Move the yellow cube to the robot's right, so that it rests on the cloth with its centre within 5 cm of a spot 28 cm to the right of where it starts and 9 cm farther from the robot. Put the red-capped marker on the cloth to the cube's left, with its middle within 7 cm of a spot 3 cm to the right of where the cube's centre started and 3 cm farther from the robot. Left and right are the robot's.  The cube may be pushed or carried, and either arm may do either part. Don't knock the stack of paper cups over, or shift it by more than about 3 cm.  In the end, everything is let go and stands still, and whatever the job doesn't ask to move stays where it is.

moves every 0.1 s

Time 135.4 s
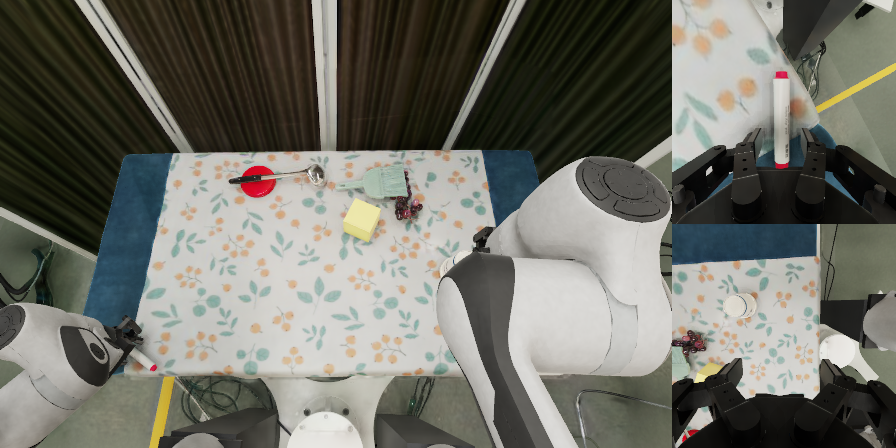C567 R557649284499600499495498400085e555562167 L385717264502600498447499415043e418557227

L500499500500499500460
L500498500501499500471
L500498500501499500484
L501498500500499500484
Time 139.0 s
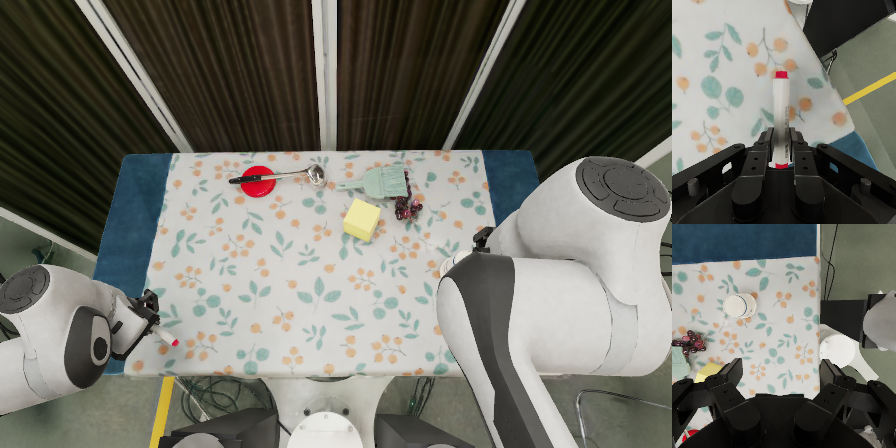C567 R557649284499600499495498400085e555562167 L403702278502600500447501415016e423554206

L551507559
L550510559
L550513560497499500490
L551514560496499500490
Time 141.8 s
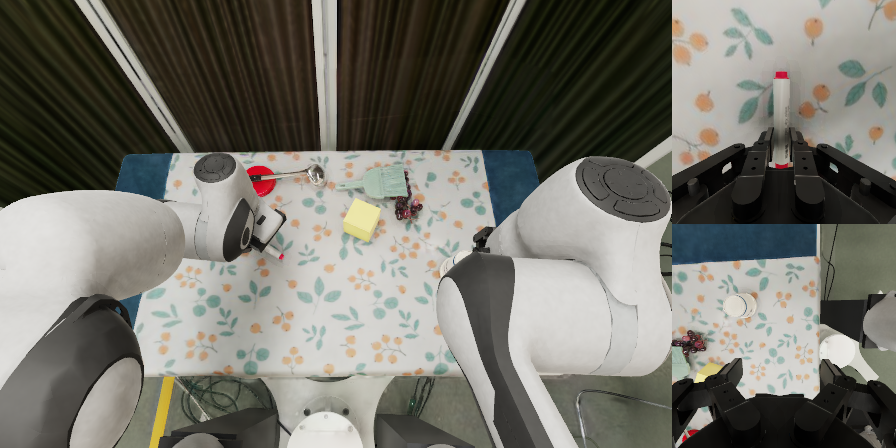C567 R557649284499600499495498400085e555562167 L453712328501600498447498415016e440567250

L509517509
L508517509
L507516507500500499540
L504514504499501500540
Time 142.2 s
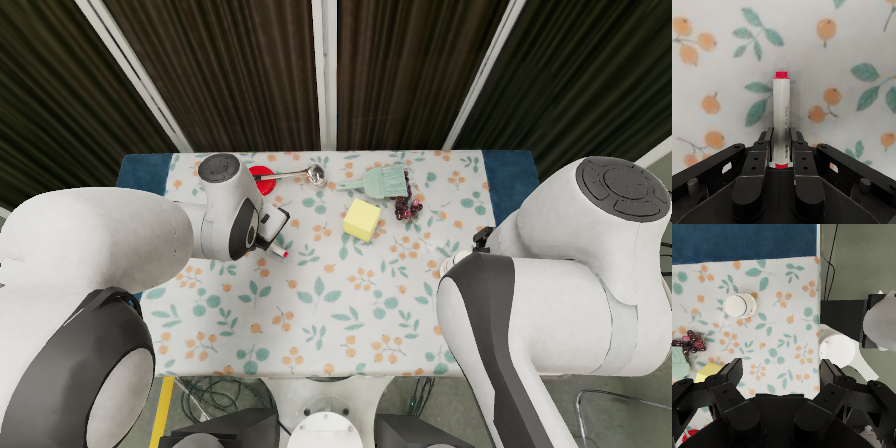C567 R557649284499600499495498400085e555562167 L455715330502600498448500414021e442569253

L501510502499501500540
L498504501499501500540
L497499500500501500540
L497496499500501500535
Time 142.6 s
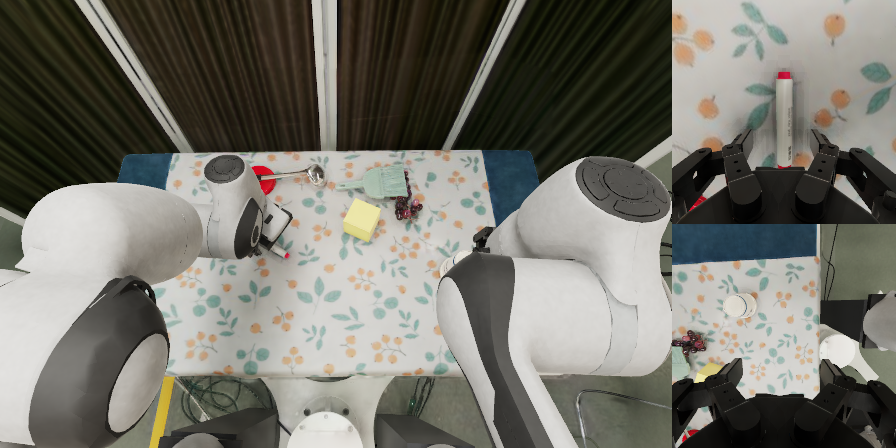C567 R557649284499600499495498400085e555562167 L455718331502600498448499415068e443571255

L497495498500501500523
L498495498500500500511
L499495497
L499496497
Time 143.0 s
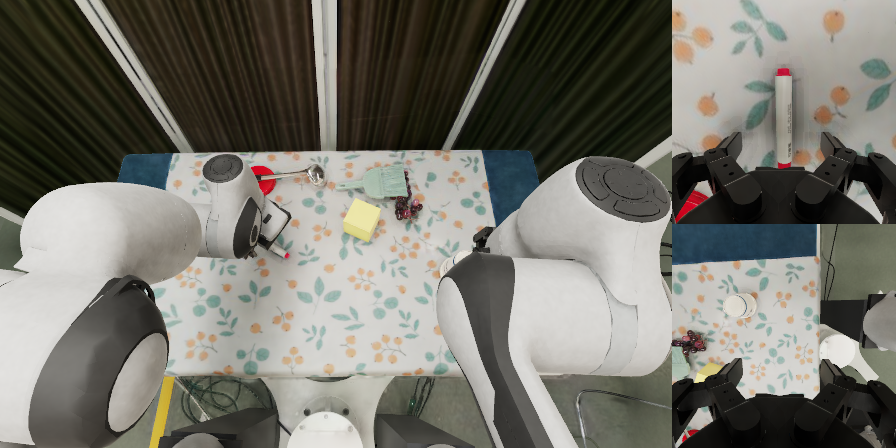C567 R557649284499600499495498400085e555562167 L455718332502600498447499415085e442571255

L500496497
L500497496
L500498496
L499499495
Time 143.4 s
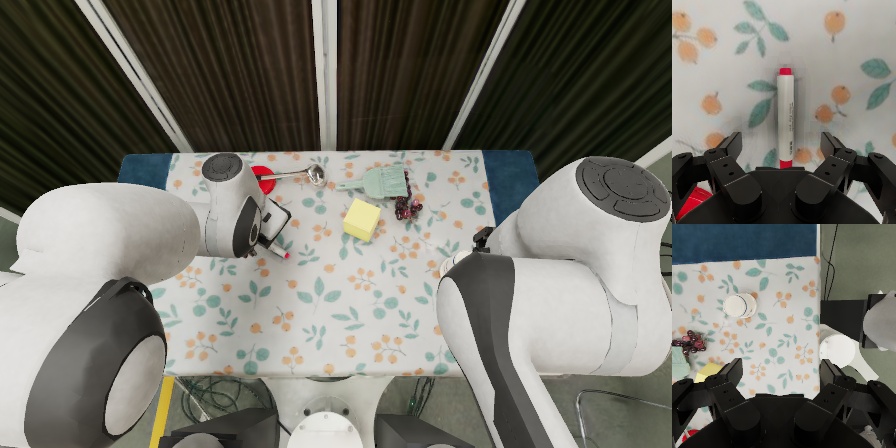C567 R557649284499600499495498400085e555562167 L455717332502600498447500415085e442571255

L499500495
L499500496
L500500497
hold
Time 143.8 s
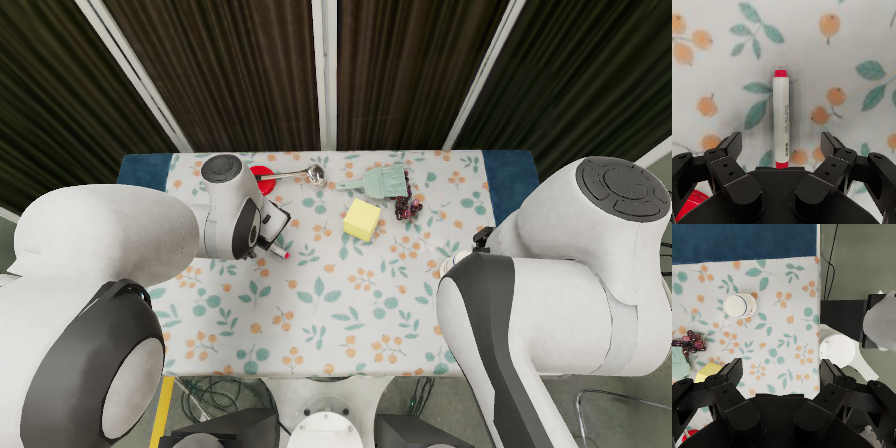C567 R557649284499600499495498400085e555562167 L455717331502600498447499415085e442570254

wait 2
L500491501
L500482501
L500465501
L500452501
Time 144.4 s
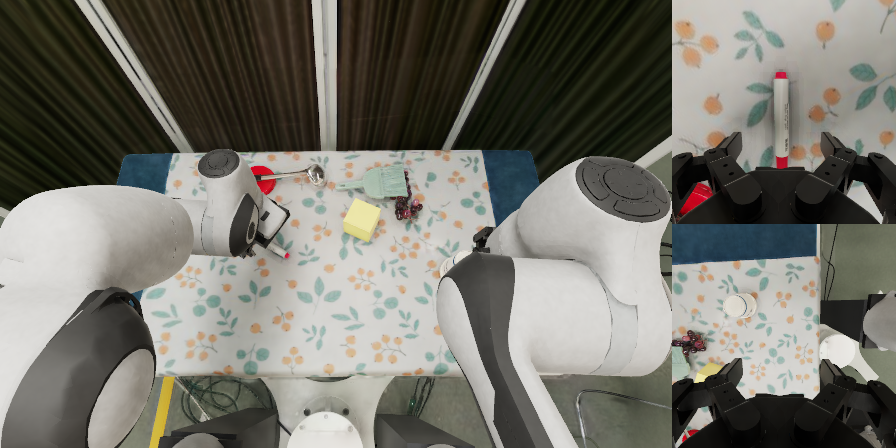C567 R557649284499600499495498400085e555562167 L455713331502600497447499415085e442569252

L499446500
L499445500
L497455499
L496465498
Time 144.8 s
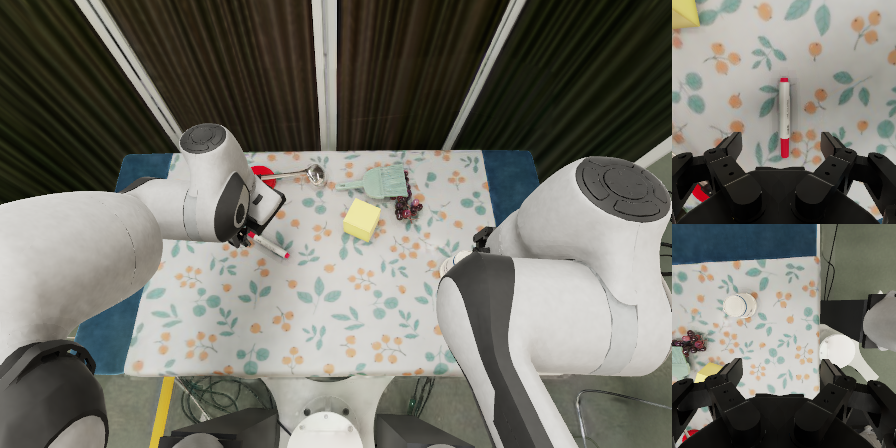C567 R557649284499600499495498400085e555562167 L456695331505600497447500415085e439562241

L496480498501500503500
L496491499501500503500
L496499500500500504500
L495503501500500504500
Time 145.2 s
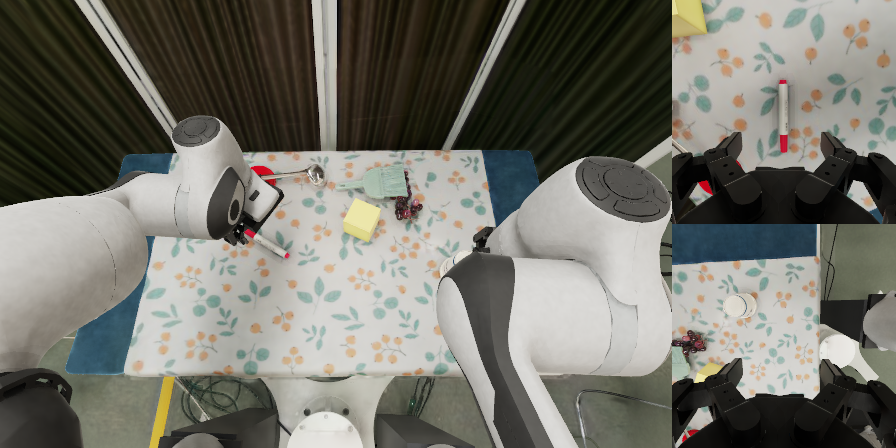C567 R557649284499600499495498400085e555562167 L456691330505600497447500415085e437560237

L495503501500499504500
L495503502501499503500
L495503503501500503500
L497502503
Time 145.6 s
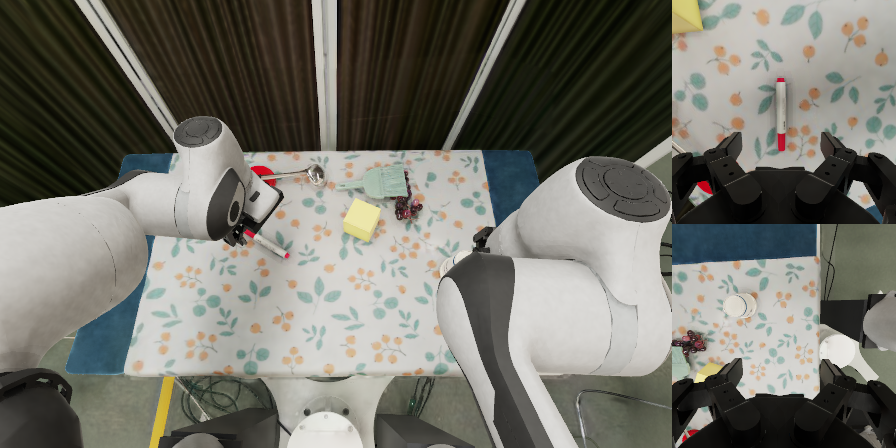C567 R557649284499600499495498400085e555562167 L455691330503600497447499415085e437560237

L498502503
L500502503
L500502503
L500502503
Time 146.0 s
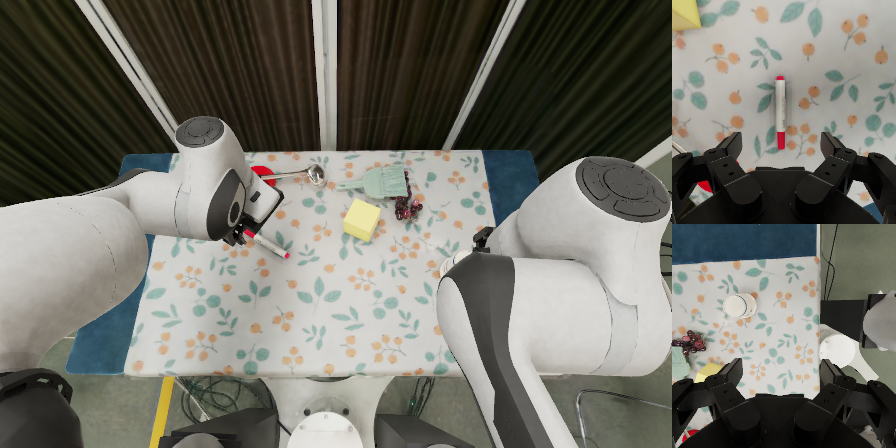C567 R557649284499600499495498400085e555562167 L455691330502600498447499415085e438560237

L500502503
L500502502
L500502501
L500502501
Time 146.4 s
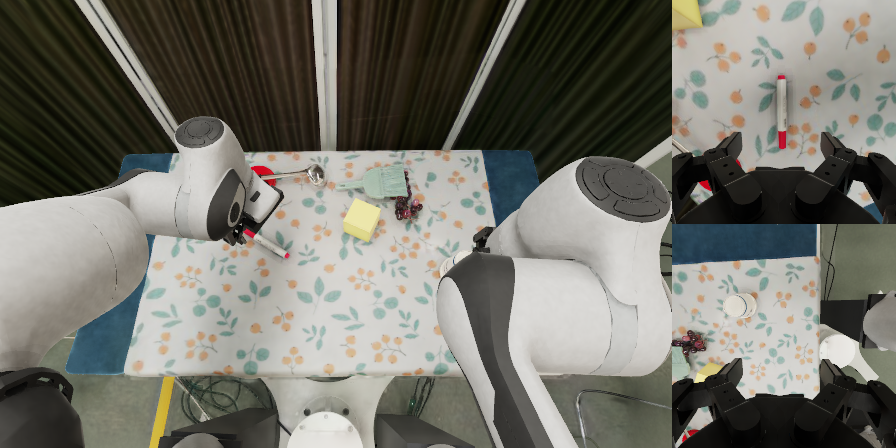C567 R557649284499600499495498400085e555562167 L455691331502600498447499415085e438560237

hold
hold
hold
hold
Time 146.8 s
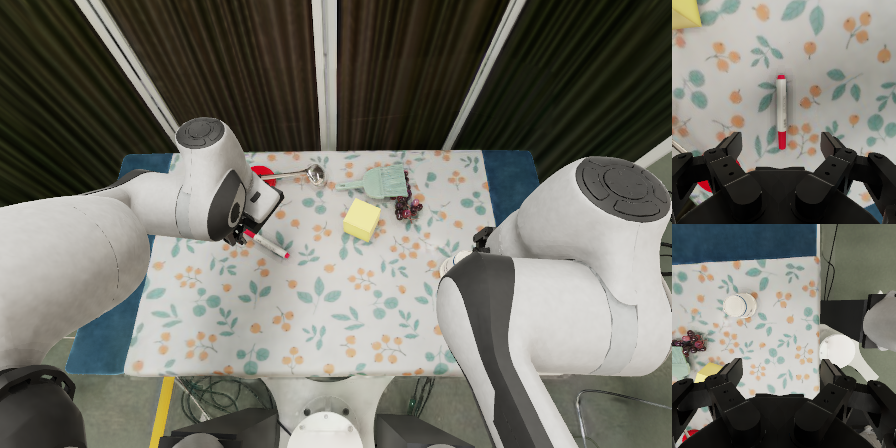C567 R557649284499600499495498400085e555562167 L455692331502600498447499415085e438560238

hold
hold
hold
hold
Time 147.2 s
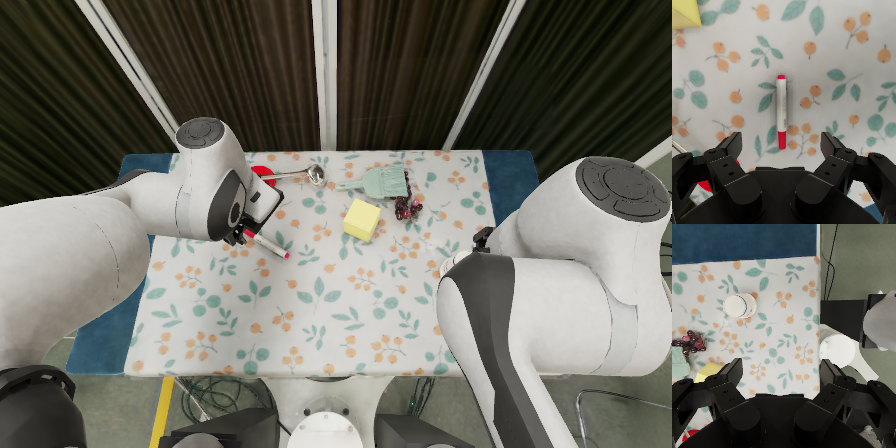C567 R557649284499600499495498400085e555562167 L455692331502600498447499415085e438560238

hold
hold
hold
hold
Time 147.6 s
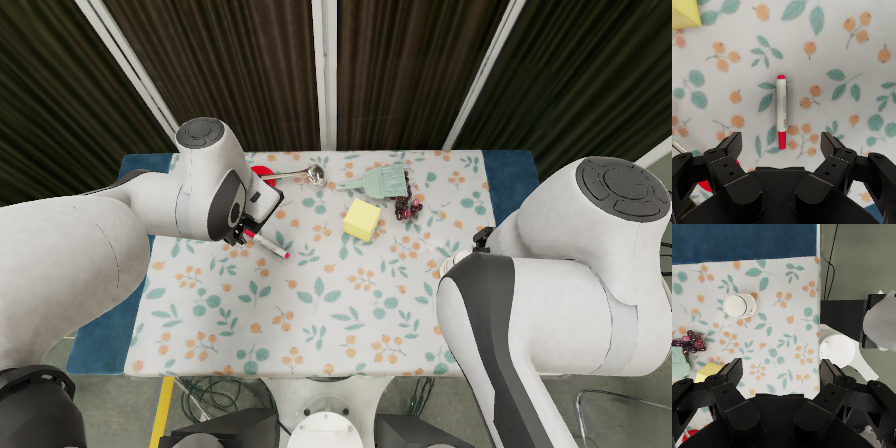C567 R557649284499600499495498400085e555562167 L455692331502600498447499415085e438560238

hold
hold
hold
hold
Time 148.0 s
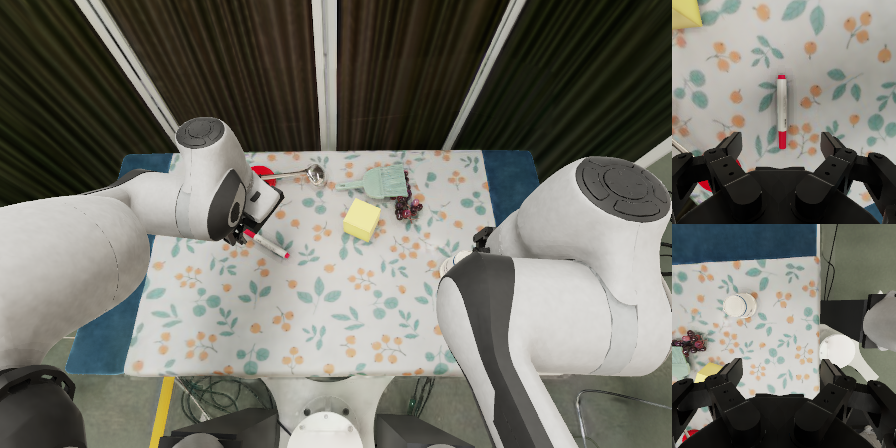C567 R557649284499600499495498400085e555562167 L455692331502600498447499415085e438560238

done
